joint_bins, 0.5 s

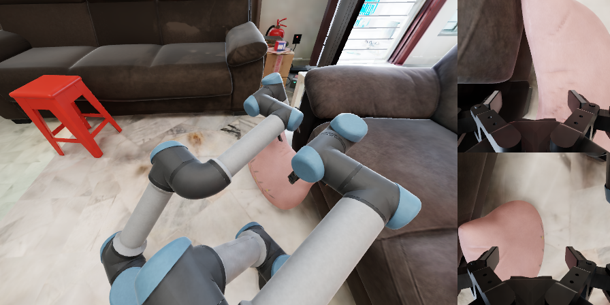R joints -235 -127 115 -83 -80 103, 287 -349 369, 18 4 -98, -38 92 -3, 85. L joints -231 -44 35 -93 -116 118, 540 -390 346, -22 -41 -88, -18 91 -38, 85. Camera -70 -55 914, 68 -4 -74, -7 -100 -1

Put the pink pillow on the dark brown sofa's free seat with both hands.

128 128 128 128 128 128 255 128 129 127 129 128 128 255
